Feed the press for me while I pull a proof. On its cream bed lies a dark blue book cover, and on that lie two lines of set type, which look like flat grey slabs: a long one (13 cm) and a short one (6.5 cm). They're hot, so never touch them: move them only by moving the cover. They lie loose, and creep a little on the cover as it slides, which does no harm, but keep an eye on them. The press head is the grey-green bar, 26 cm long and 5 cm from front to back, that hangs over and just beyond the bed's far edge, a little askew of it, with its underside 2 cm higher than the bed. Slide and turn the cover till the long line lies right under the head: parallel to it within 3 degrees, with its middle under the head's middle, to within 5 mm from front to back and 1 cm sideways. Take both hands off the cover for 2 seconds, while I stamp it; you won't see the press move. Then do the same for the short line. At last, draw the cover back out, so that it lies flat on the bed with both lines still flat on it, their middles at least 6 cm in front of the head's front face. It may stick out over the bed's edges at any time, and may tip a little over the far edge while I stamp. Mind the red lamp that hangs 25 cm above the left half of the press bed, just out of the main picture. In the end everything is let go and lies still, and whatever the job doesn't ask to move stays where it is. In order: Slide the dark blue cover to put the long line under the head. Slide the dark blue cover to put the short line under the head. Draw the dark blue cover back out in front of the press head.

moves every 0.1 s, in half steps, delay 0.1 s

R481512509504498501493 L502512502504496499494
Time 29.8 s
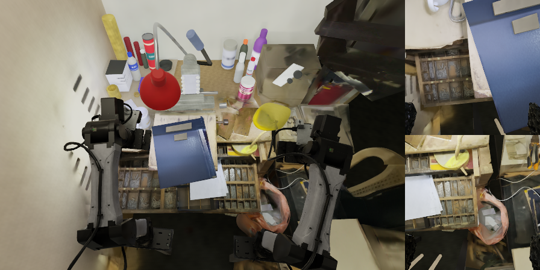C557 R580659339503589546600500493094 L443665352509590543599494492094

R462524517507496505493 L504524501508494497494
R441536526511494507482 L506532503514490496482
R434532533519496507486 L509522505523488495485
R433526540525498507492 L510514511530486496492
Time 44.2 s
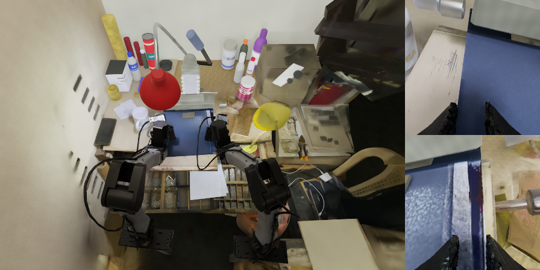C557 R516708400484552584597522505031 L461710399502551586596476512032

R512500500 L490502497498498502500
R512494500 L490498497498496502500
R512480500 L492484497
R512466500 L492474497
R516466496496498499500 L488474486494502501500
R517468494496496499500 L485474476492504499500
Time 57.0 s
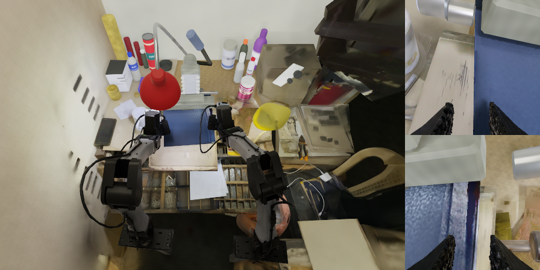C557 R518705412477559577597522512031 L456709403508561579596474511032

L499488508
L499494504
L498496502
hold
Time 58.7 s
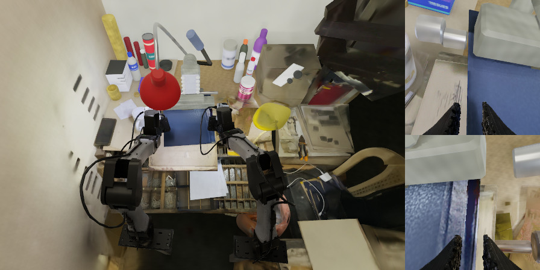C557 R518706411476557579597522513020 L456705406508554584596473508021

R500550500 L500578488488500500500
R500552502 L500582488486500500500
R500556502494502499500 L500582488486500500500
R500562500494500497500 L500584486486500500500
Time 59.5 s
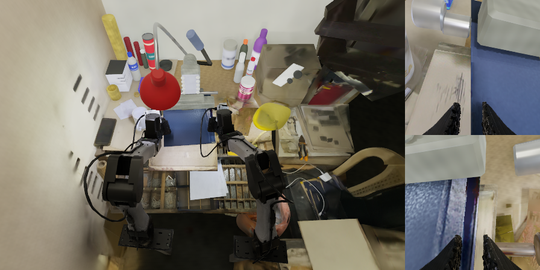C557 R517708412476554581596523514020 L456710406508553584596473508021

R501560494489500495500 L500566484486498500500
R501560494489500495500 L500566484486498500500
R501560494487500496500 L500568484484500500500
R501560494487502496500 L500560484486500500500
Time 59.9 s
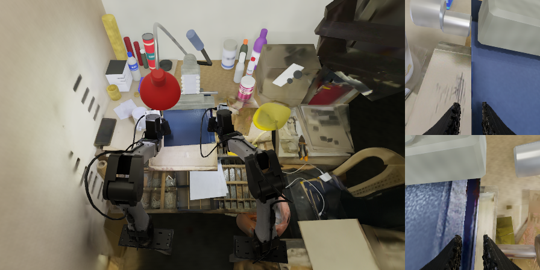C557 R517708413475553581596523514020 L456711407508551586596473507021

R503558492487502496500 L499560480482500500500
R502558488485500494500 L499560476480500501500
R504558485483500494500 L498560474478500501500
R506556483481500495500 L498558474478500501500
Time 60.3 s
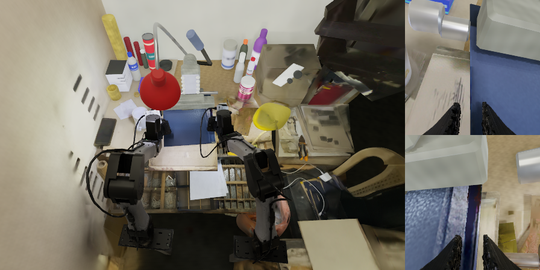C557 R517708414475550583596524515020 L456711408508550586596472507021

R505556481481502495500 L498558474478500501500
R501556480481500495500 L505558475478500501500
R495558478481500493500 L509560475478498501500
R489556477481500493500 L517560475478500501500
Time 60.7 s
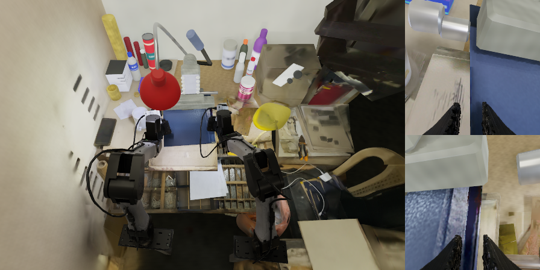C557 R517708414475550583596524515020 L456711408508549587596473507021

R483556476481502493500 L525558476476500501500
R479552477481502495500 L531554477476500501500
R470550476479500495500 L537552477476502499500
R466546474479500495500 L539548478475502497500
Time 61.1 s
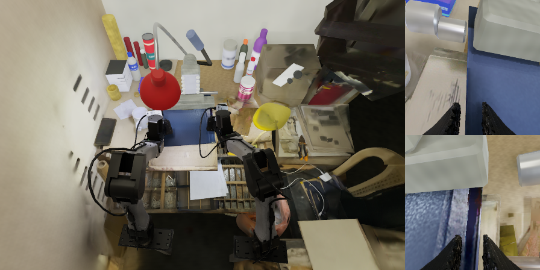C557 R516708415476549584596523514020 L458711409506549587596475508021

R466544472479500495500 L539546478475502497500
R470542472479498497500 L535542479475504495500
R470538472479496497500 L535540477477506495500
R470538462479494497500 L534540467477510493500
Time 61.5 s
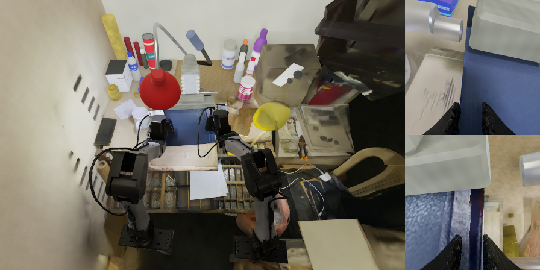C557 R516708415479550584597522511020 L458711409502549587596476512021

R473538451479494497500 L532540457477510493500
R474538431480494499500 L534540439477510493500
R476540413480494499500 L535540418477510495500
R476538396477494497500 L535540404477510495500
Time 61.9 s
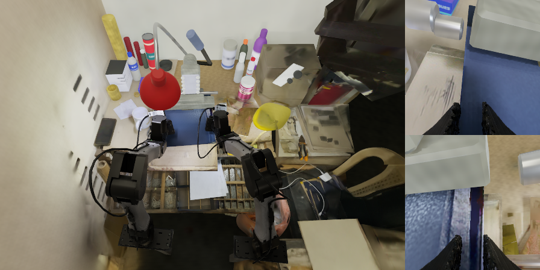C557 R516708412480549585597522511020 L459711406502549587596476511021

R473540395477492497500 L533540403477510495500
R473538395478492499500 L531540405477510495500
R471538395478492499500 L531540407477510495500
R471538395478490499500 L531540407477510493500
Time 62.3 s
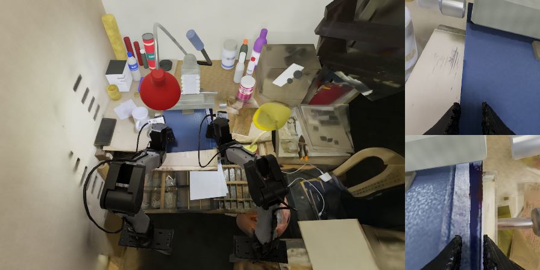C557 R517708402481550585597521510020 L460711395502549587596476511021

R471538395480490499500 L529538405477508493500
R471538393480490499500 L529540405477508493500
R471538393478490499500 L529538405477510495500
R471538395478490499500 L529540405477510495500
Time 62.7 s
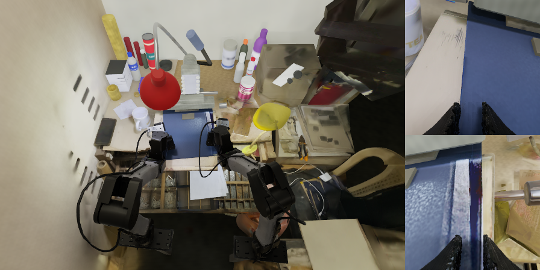C557 R517708392482549585597521509020 L460710386502549587596475512021

R471538393478488501500 L529538405477510495500
R471538393478488501500 L529538405477510495500
R471536393478488501500 L529538407477510495500
R471536393478486501500 L528538407477510495500
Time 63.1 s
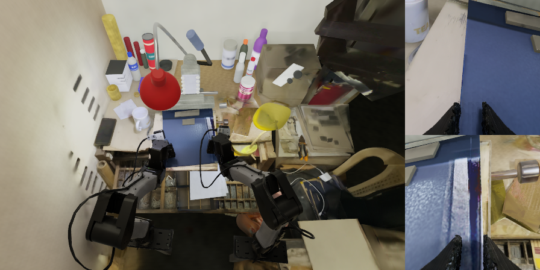C557 R518708381483549585598521507020 L462710374502549587596476512021

R467536396478484501500 L524538410479510495500
R465534410478484501500 L524540426479510495500
R466534418480484499500 L523538434479510495500
R467534422480484499500 L524538440477510495500
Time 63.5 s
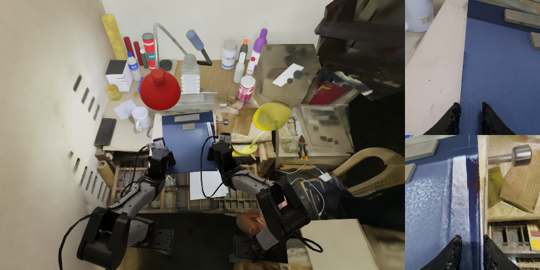C557 R519708375484549585597522506020 L462710368501549587596476513021

R467534422480482499500 L526538438477512495500
R467534426480482499500 L526538440479512493500
R468534430480482499500 L525538446479514493500
R466534432479482497500 L525538448479514493500
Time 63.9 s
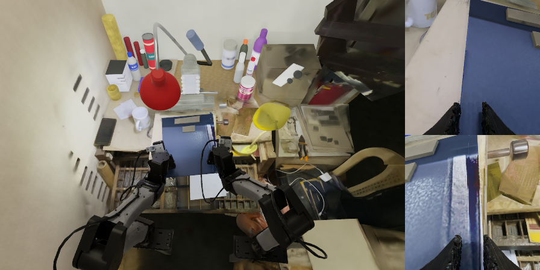C557 R519708371484549585597522506020 L462710364501549587596476513021

R468534432479482497500 L525538448479514495500
R468534432479482497500 L527538448479514495500
R469534436480480499500 L527538450479514495500
R468534442480480499500 L526538458479514495500
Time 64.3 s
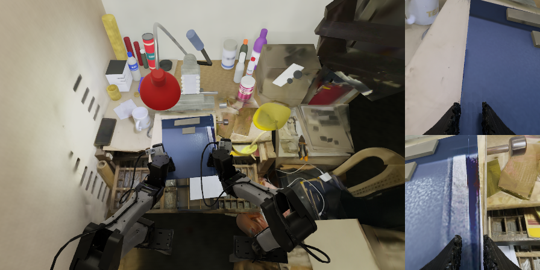C557 R519708368484549586597522505020 L462710361500549587596476513021

R468534446480480499500 L527538462479514493500
R467534448480480499500 L525538464479514493500
R467534448480480499500 L525538464479514493500
R467534448480480499500 L526538466479514495500
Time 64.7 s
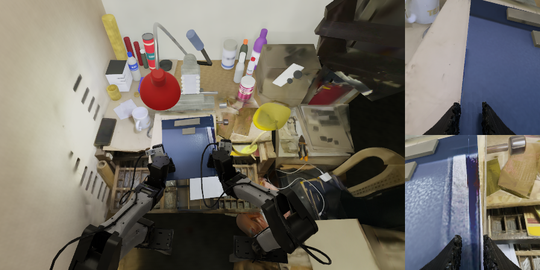C557 R519708368484549586597522506020 L462710361500550587596476514021

R467534448480480499500 L526538466479514495500
R467534448480480499500 L526538466479514495500
R467534448480480499500 L526538466479514495500
R484520472488490500511 L513522480488508498512
R499506494498498500511 L499506496498502500512
R504502501500500500507 L494504499498498500507
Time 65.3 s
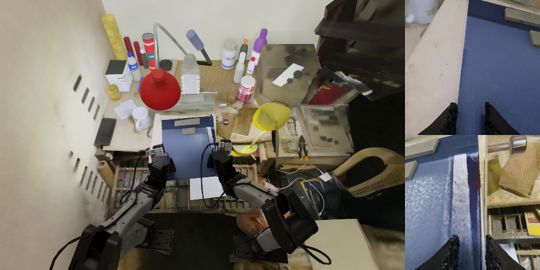C557 R518709368484550585597522506030 L463710361502549587596475512031

R502498500 L490504497
R499494496 L491494495
R503474494498498498514 L489472493498498500513
R507454491498498498514 L486456490498498500513
